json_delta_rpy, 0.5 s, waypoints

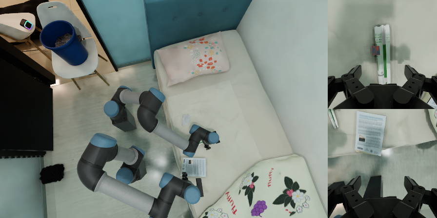R 375 -388 303, 0 0 -100, -17 -98 0, 85. L 643 -167 42, 0 0 -100, 3 -100 0, 85. Camera 296 -181 1401, 7 26 -96, 96 -27 0

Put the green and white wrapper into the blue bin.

{"right": {"position": {"x": 0.1, "y": -0.2, "z": 0.1}}, "left": {"position": {"x": -0.7, "y": -6.8, "z": -3.5}}}
